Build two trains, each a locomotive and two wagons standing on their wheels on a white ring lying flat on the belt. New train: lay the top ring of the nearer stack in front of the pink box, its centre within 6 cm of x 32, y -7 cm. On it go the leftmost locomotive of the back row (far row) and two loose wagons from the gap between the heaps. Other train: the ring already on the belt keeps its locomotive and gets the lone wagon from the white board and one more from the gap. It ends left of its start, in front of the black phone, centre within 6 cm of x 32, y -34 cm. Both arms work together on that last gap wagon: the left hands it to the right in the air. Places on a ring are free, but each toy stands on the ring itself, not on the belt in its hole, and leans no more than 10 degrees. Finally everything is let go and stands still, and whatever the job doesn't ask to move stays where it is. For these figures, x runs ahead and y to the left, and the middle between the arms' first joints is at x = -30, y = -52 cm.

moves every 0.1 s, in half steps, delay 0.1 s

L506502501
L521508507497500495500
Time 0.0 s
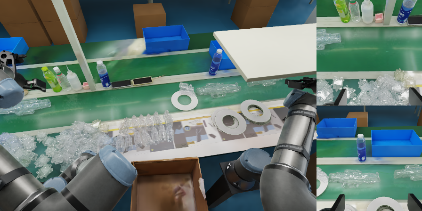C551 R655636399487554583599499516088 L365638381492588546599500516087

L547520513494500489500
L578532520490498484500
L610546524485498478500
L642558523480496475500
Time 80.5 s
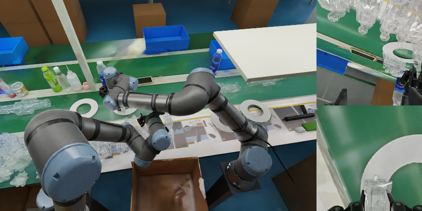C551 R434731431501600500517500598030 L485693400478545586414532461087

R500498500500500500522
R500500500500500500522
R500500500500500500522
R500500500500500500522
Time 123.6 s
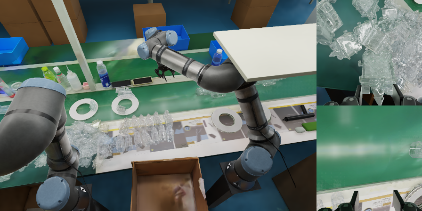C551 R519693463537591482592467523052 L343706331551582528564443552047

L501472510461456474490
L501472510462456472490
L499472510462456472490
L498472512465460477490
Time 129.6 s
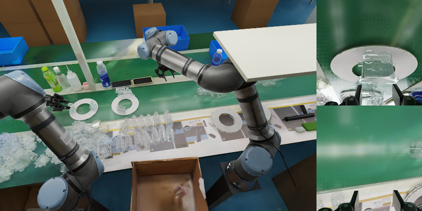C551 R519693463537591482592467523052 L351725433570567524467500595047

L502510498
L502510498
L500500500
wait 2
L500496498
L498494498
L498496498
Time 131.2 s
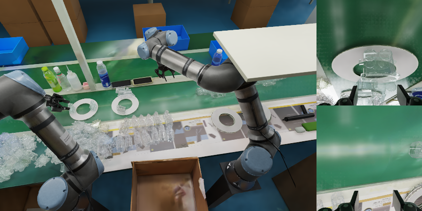C551 R519693463537591482592467523052 L351723432571567524467500595060

L500434500
L500434500
L500452500
L500468500
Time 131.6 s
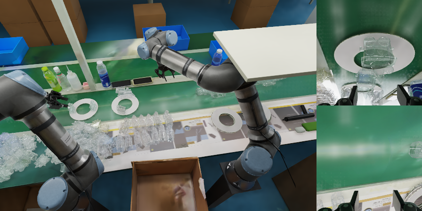C551 R519693463537591482592467523052 L351715432571567524467500595060

L500482500
L500492502
hold
hold
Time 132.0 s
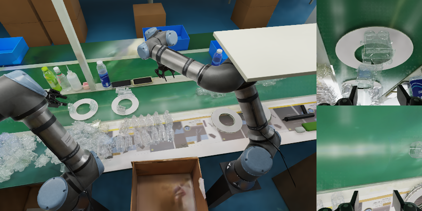C551 R519693463537591482592467523052 L351713432571567524467500595060

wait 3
L514504500502506502500
L549504497506520511500
L602504493513544522500
L662504482523572534500
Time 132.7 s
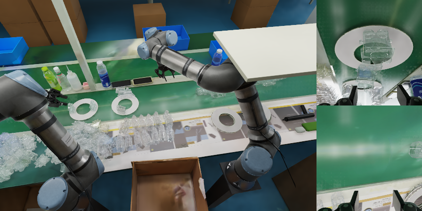C551 R519693463537591482592467523052 L354713432570568522472498596060

L717504468532600545500
L761504448540626555500
L711502453534604543500
L726502433540620546500
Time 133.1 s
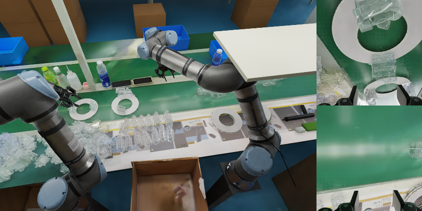C551 R519693463537591482592467523052 L381714429561579504515484598060

L733500413543634549500
L685500424535610540500
L696496406540628542500
L696492390542638545500
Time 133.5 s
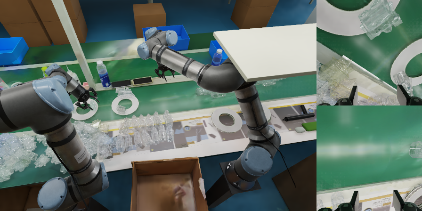C551 R519693463537591482592467523052 L406714420544589491562477575060

L703488373548654548500
L697484361548660548500
L676480362546654545500
L646478372540638540500
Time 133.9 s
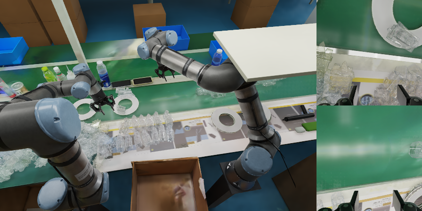C551 R519693463537591482592467523052 L430712405519598489597483519060

L613478392533614535500
L581482419524584526500
L550488447516554517500
L527494468509532509500
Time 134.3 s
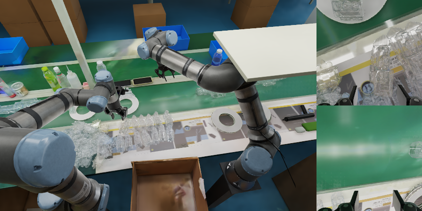C551 R519693463537591482592467523052 L443710394502600498596497473060

L513498482505516505500
L505500491502508502500
L503500494
hold
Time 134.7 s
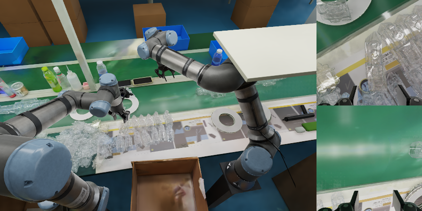C551 R519693463537591482592467523052 L445710392500600500594500466060

hold
hold
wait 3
L499512504500496500490
L503522509500492500490
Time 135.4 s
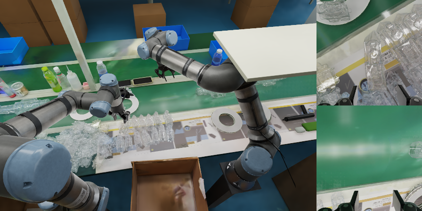C551 R519693463537591482592467523052 L445710391500600500594500466060

L504532511500488500490
L504532511500490500490
L504534511500490500500
L504534511500490500500
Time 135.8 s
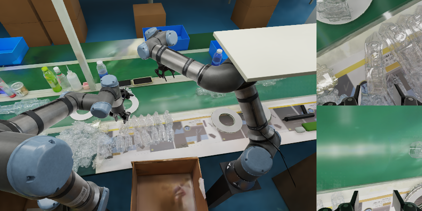C551 R519693463537591482592467523052 L445713392500600499595500470050

L504534511500490500500
L507532509500488500500
L505528509500490500500
L505528507502492500500
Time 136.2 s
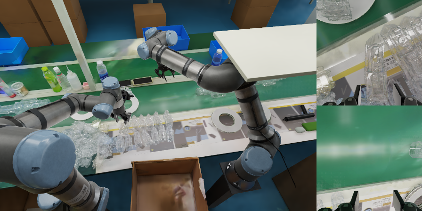C551 R519693463537591482592467523052 L446717393500600499597500474050

L503526505
L502524502
L502522502
L500520502
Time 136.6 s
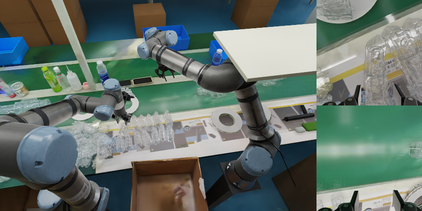C551 R519693463537591482592467523052 L446720394500600500597500476050

L500520502
L500516502
L500516502
L500514502
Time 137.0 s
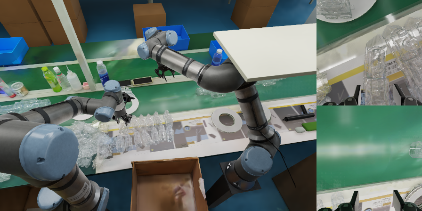C551 R519693463537591482592467523052 L446722394500600500597500476050

L500512502
L500512502
L500510502
L500510500
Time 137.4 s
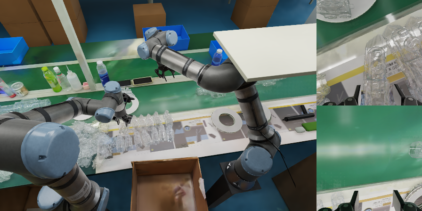C551 R519693463537591482592467523052 L446723394500600500597500476050

L500510500
L500510500
L500510502
L502510502
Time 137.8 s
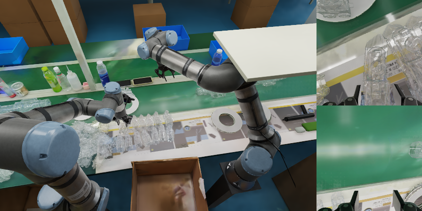C551 R519693463537591482592467523052 L446724394500600500597500476050

L502510502
L500510502
L500510502
L500510502
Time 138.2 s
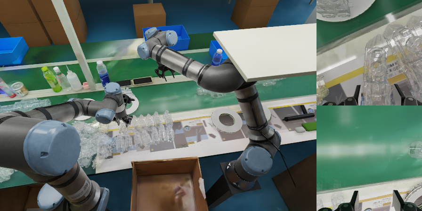C551 R519693463537591482592467523052 L446725394500600500597500476050

L500508502
L500506502
hold
hold
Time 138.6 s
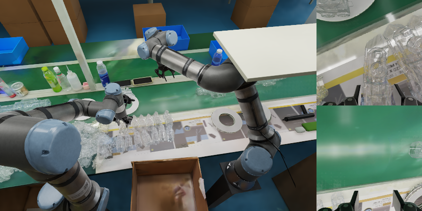C551 R519693463537591482592467523052 L446726394500600500597500476050

hold
hold
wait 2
L500498500500500500460
L500498500500500500460
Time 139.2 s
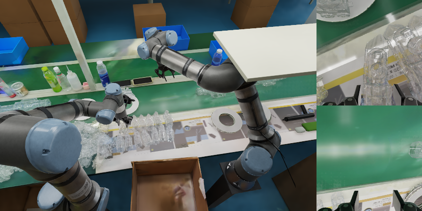C551 R519693463537591482592467523052 L446726394500600500597500476050

L500496500500500500460
hold
L500496500498500500461
L500496500500500500463
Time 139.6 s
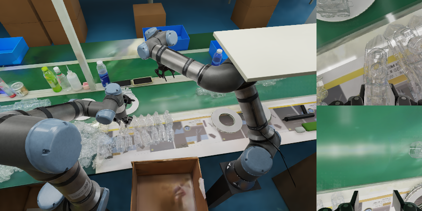C551 R519693463537591482592467523052 L446726394500600500597500476037

L500488500500500500463
L502480500500500500463
L502458500
L502440500
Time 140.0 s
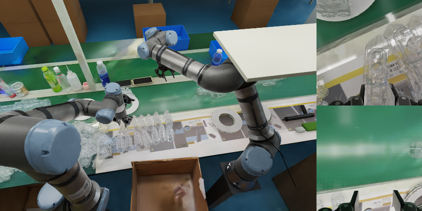C551 R519693463537591482592467523052 L446725394500600500597500476037

L502420500
L502404500
L502390500
L500380500
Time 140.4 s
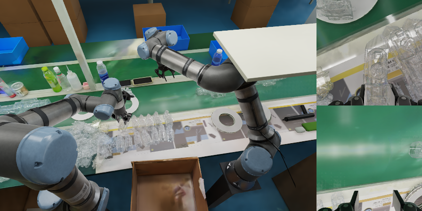C551 R519693463537591482592467523052 L446715394500600500597500476037

L506376511
L511374522
L511404520
L510434516
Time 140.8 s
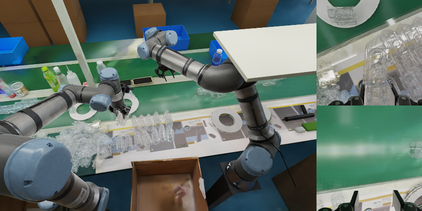C551 R519693463537591482592467523052 L446701395500600500597500476037

L507462509
L503480505
L502492502
hold
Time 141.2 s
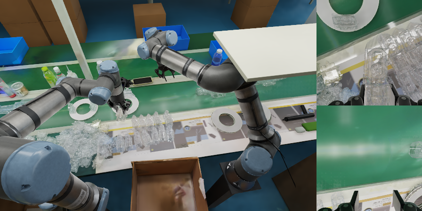C551 R519693463537591482592467523052 L447695397500600500597500476037

L500504498
L498506498
L498508498
L498508498
L498506498
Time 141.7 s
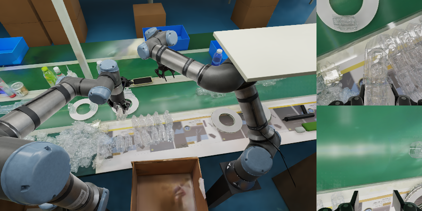C551 R519693463537591482592467523052 L447695397500600500597500476037

hold
hold
hold
hold
